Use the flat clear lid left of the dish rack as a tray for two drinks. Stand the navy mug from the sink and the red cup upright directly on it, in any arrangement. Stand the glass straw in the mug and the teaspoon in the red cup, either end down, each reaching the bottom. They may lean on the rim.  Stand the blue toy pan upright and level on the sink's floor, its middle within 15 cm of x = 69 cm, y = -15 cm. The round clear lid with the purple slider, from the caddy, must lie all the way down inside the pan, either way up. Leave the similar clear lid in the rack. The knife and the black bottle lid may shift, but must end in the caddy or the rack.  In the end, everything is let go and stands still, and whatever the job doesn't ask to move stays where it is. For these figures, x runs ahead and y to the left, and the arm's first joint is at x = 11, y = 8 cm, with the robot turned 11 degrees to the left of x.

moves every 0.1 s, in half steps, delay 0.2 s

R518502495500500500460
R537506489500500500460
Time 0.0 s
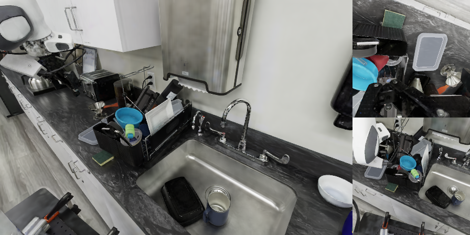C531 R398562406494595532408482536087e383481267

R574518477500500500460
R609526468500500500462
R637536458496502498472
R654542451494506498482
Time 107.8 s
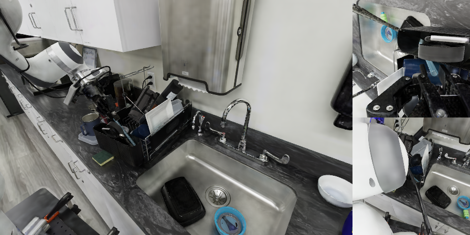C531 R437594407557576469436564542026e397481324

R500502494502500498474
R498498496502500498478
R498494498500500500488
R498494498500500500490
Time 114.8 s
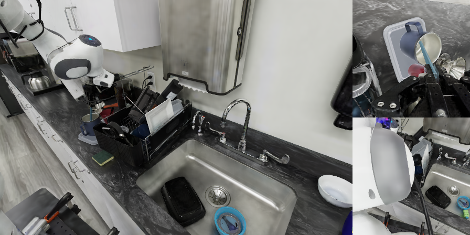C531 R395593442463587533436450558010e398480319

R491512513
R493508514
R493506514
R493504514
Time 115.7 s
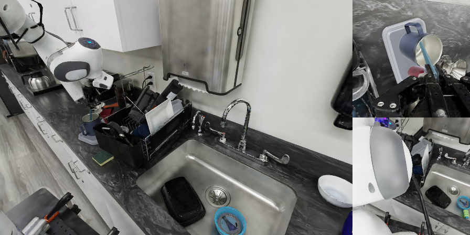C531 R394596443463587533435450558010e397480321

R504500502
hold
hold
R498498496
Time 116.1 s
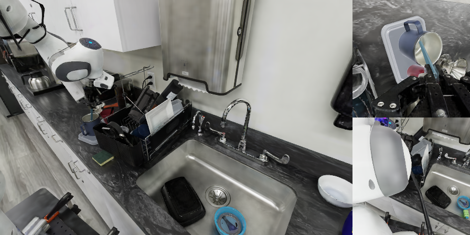C531 R394596444463587533435451558010e397481323

R498498496
R498498496
R498498496
R498498496
R498498496
R498498496
R498498496
R498498496
R498498496
R498498496
R498498496
R498498496500500502540
R498498496500500502540
R498498496500500500540
R500500496500498500540
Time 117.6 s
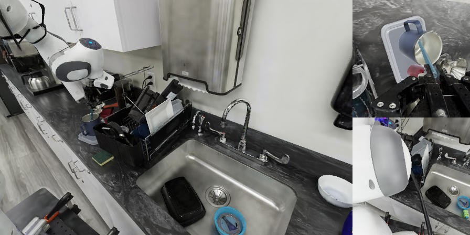C531 R394596444463587533436450558016e397481323

R500500496500498500540
R500502496500498500537
R502502496500500500528
R502502498500500500518
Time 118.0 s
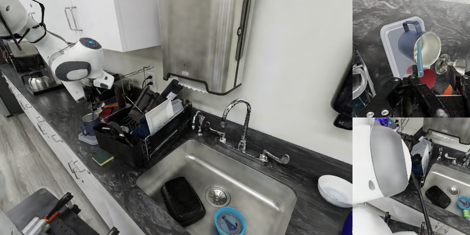C531 R394596444463587533436450558054e397481322

R502500498500500500509
hold
hold
hold
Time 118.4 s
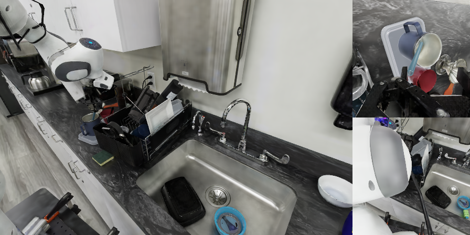C531 R394596444463587533436450558077e397480322

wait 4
R506488494
R513474491
R521448481
R528428474
R528410470
R526400468
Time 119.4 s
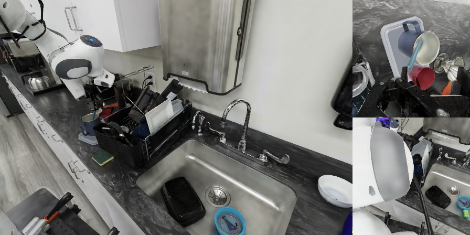C531 R395592443462586534436449558077e398480319

R520404473
R516414477
R511440485
R511460491496502496500
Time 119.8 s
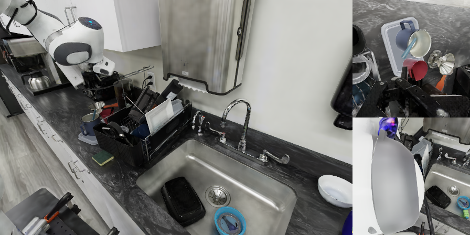C531 R399577440461586534436448556077e398477310

R508482499496502496500
R508496503494502496500
R508502505494504498500
R508504505494504498500
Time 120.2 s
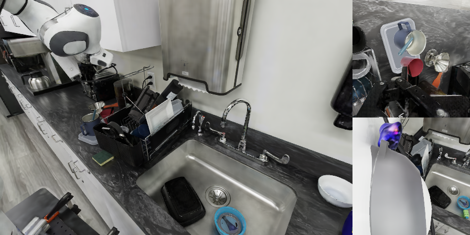C531 R400570438461585535435448556077e398476305

R508502507496504498500
R508502507496502498500
R506502506
R503500508
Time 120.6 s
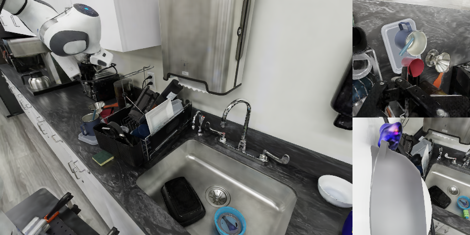C531 R400570437462586534436449557077e398476305

R503500508
R501502508
R502504506
R500504504
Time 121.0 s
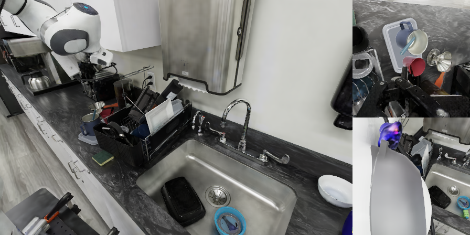C531 R400570438463586534436450558077e398476305

hold
hold
hold
hold
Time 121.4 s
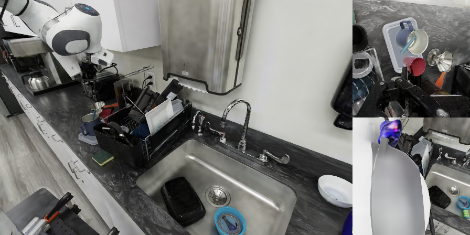C531 R401571438463587533436450558077e398477306

hold
hold
hold
hold
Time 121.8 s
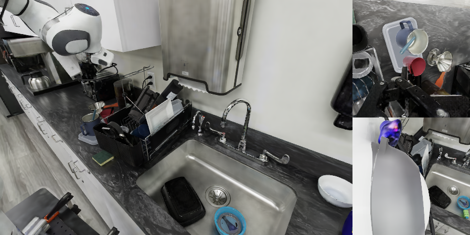C531 R401571438463587533436450558077e398477306

hold
hold
hold
hold
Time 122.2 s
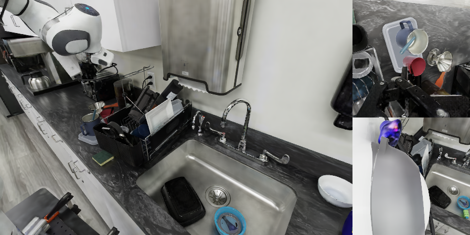C531 R401571438463587533436450558077e398477306

hold
hold
hold
hold
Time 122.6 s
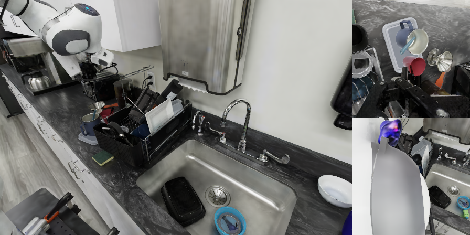C531 R401571438463587533436450558077e398477306

done
